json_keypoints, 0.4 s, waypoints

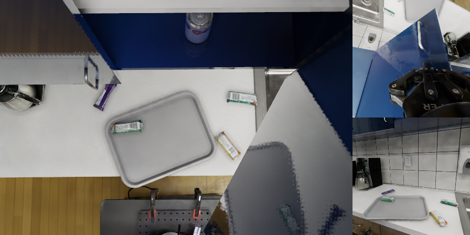R 213 -136 781, 65 24 -72, -37 93 -3, 0. Camera 360 -14 1414, 12 -1 -99, 0 -100 1
{"arm": {"points": [134.8, -164.8, 867.5, 216.6, -145.4, 781.3, 209.2, -126.9, 780.7]}}

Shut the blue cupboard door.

{"arm": {"points": [220.6, -36.2, 854.7, 306.7, -25.4, 771.3, 302.0, -5.7, 771.4]}}
